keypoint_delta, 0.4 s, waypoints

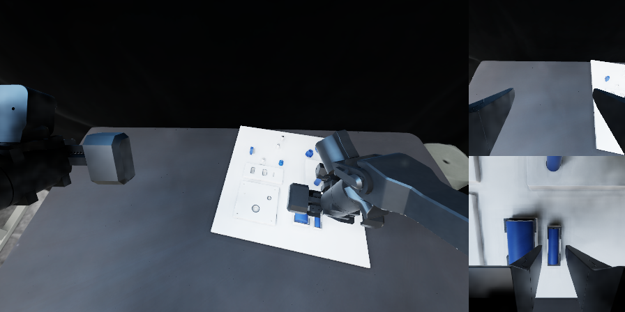R 204 483 175, 4 99 16, 98 -1 -22, 25. L -225 243 199, 4 60 80, 100 -1 -4, 86. Camera 537, -2 81 58, 100 2 0

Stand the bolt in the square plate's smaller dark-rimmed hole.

R506477518495498508504499506 L500500500500501500500500500
